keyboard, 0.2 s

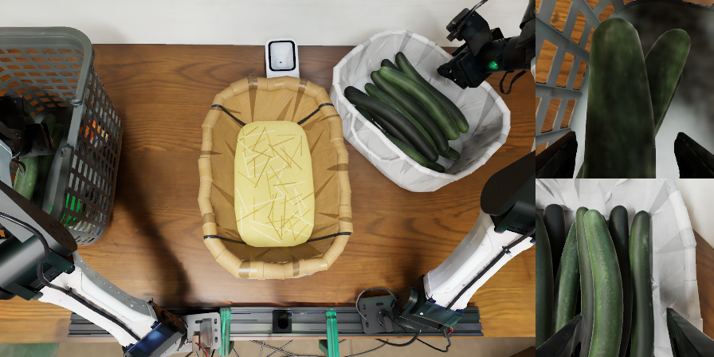R 406 574 469, -24 82 51, 72 -20 66, 46. L -534 687 330, -29 85 44, 94 17 29, 59. Camera 789, 1 94 33, 100 -2 0

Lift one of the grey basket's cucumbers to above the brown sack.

R> x1 L> r1
